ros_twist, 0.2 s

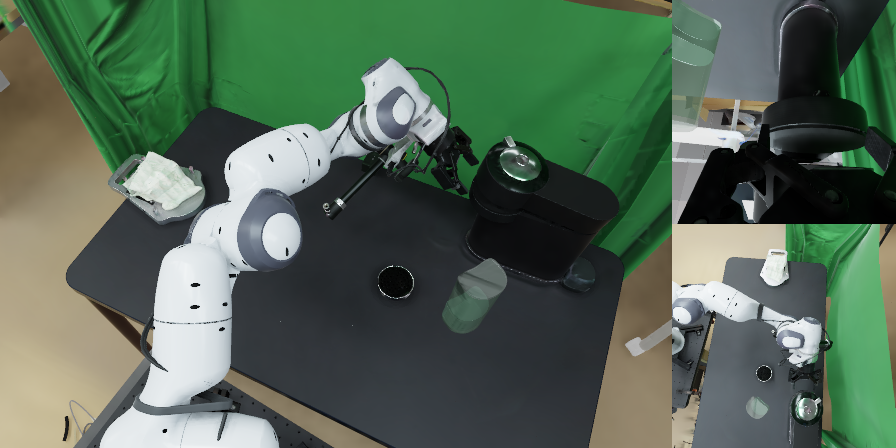R 779 -153 244, 6 -73 -68, 99 11 -4, 84. Camera -11 -251 1203, 47 27 -84, 50 -87 0

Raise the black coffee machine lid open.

twist: {linear: {x: -0.001, y: -0.001, z: 0.003}, angular: {x: 0.02, y: 0.00, z: -0.02}}
gripper: {position: 0.084}
